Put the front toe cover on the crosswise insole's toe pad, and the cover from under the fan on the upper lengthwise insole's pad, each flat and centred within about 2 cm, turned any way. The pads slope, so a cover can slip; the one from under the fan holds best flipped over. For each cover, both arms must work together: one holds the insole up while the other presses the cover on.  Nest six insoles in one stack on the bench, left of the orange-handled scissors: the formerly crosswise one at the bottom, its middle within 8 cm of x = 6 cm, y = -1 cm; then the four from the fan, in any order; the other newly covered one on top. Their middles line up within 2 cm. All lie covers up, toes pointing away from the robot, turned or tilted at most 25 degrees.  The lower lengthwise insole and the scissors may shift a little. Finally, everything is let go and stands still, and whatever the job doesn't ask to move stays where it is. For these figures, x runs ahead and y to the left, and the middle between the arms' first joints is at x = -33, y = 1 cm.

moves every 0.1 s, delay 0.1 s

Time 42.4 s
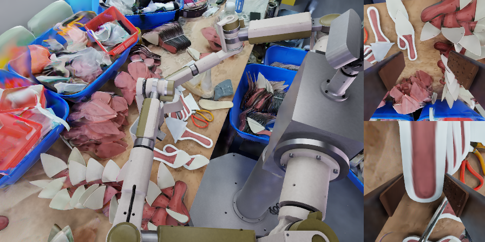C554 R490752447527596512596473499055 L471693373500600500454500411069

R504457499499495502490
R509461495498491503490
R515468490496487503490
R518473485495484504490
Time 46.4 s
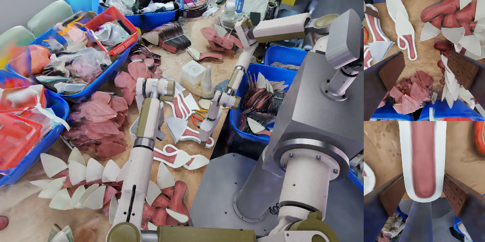C554 R528756413493600495552507585055 L471693373500600500454500411069

R499503501
R499503500
R499502500
R500502500
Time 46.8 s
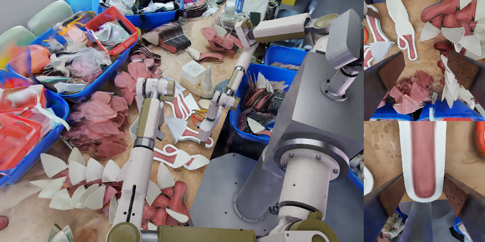C554 R528757414493600495552507585055 L471693373500600500454500411069

R500502500
R500502500
R500503500
R500500500
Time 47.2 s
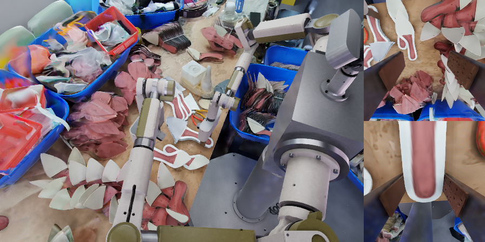C554 R528758413493600495552507585055 L471693373500600500454500411069

R500500500
hold
hold
R500500500500500500519
R500500500500500500519
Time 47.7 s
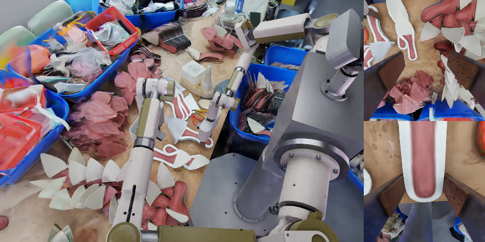C554 R528758413493600495552507585059 L471693373500600500454500411069

R500500500500500500510
hold
hold
hold
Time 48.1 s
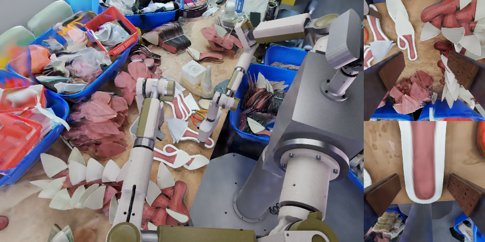C554 R528758413493600495552507585073 L471693373500600500454500411069

R499494501
R498488502
R494477508500503500500
R490469514500506500500
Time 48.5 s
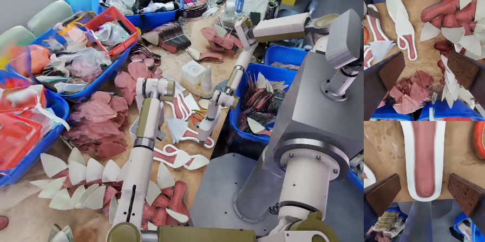C554 R527755414494600495552507585073 L471693373500600500454500411069

R482467524501511500500
R478469531501515499500
R476470534500517499500
R474470536501518499500
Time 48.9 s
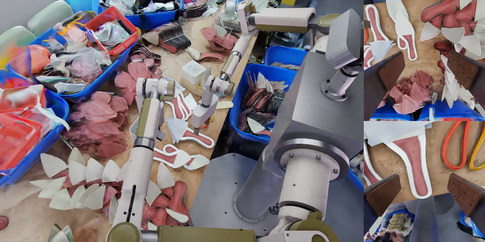C554 R521742424495600496567506574073 L471693373500600500454500411069

R474470537501519499500
R475470535500519499500
R476470536501519499500
R475470536501519499500
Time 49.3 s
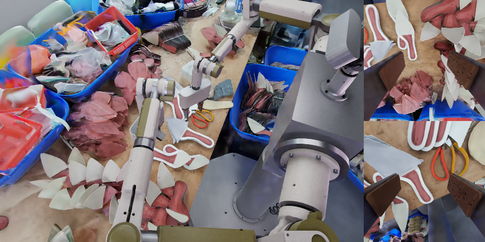C554 R511730439497600498585504553073 L471693373500600500454500411069

R475470535500518499500
R475469535501518499500
R476470534501518499500
R477471533500518499500
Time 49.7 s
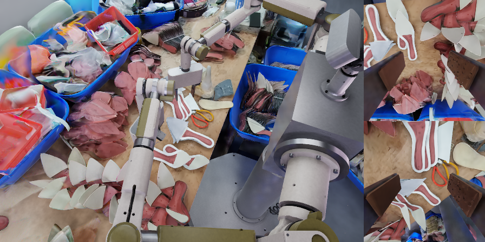C554 R501718454499600500596501528073 L471693373500600500454500411069

R483478525500514500500
R488485516500509500500
R494493507500504500500
R498498502
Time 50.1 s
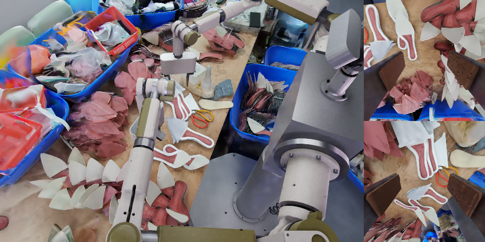C554 R495710463500600500599501510073 L471693373500600500454500411069

hold
hold
R498506500501500499500
R493522497502498496500
R490543493502496493500
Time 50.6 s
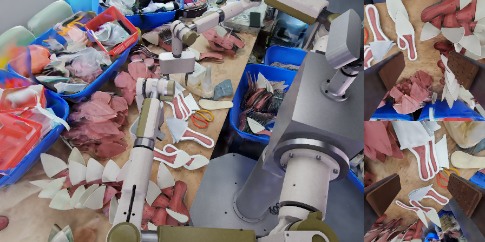C554 R494711463500600501599500510073 L471693373500600500454500411069

R492560488503495490500
R498569483504495488500
R506571477504494488500
R513566476503494488500
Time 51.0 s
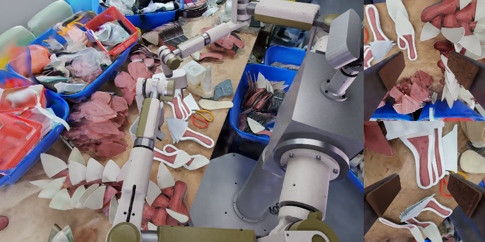C554 R491736459514599507597485517073 L471693373500600500454500411069

R515552479502495490500
R511532485501497494500
R505513493501499497500
R502503498
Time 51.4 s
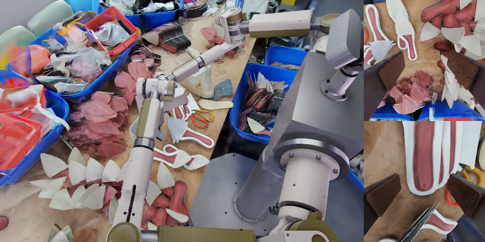C554 R495754452525596511594473522073 L471693373500600500454500411069

hold
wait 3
R500502500
R500502501
R500502501
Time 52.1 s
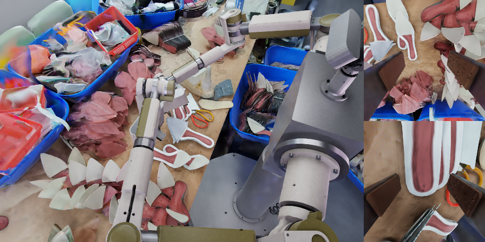C554 R496754452526596511594472522073 L471693373500600500454500411069

R500502501
R500502501
R500502501499500499500
R500502501
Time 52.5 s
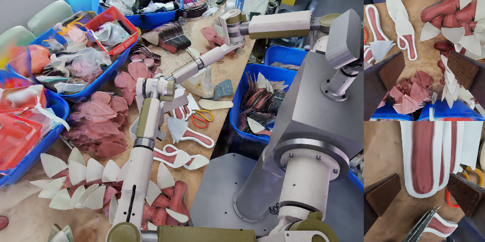C554 R496755453527596511593472522073 L471693373500600500454500411069

R500502500
R501502500
R501502500
R500502501
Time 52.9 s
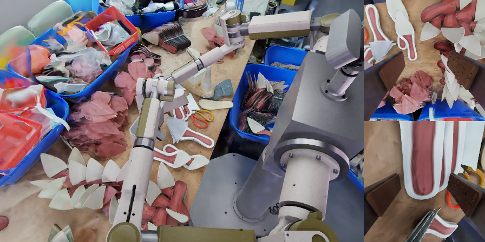C554 R496756453527596511593471522073 L471693373500600500454500411069

R500502500
R501502500
hold
R500502500
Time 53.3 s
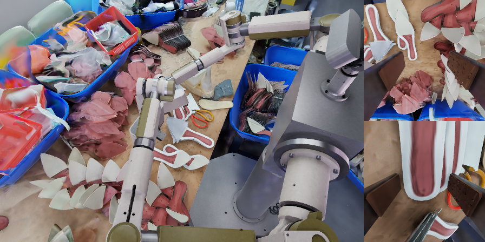C554 R496757453527596511593471522073 L471693373500600500454500411069

R500502500
R501502500
R500500500
hold
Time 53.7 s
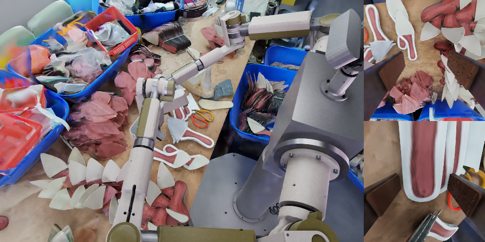C554 R496757453527596511593471523073 L471693373500600500454500411069

R500499500
R500498500
hold
R500500500500500500460
R500500500500500500460
R500500500500500500471
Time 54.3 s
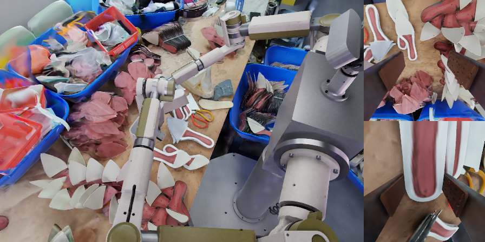C554 R496757453527596511593471522054 L471693373500600500454500411069

R500500500500500500472
R500500500500500500472
hold
hold
R501491500
